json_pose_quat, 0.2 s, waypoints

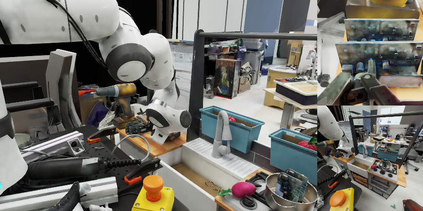R 596 372 33, -6 90 -43, 100 7 2, 56. Camera 70 -558 512, 53 79 -31, 83 -56 0
{"arm": {"position": [0.596, 0.372, 0.033], "rotation": [0.383, -0.573, -0.624, -0.368], "gripper": 0.056}}

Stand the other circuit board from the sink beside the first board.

{"arm": {"position": [0.599, 0.376, 0.029], "rotation": [0.393, -0.583, -0.614, -0.360], "gripper": 0.016}}
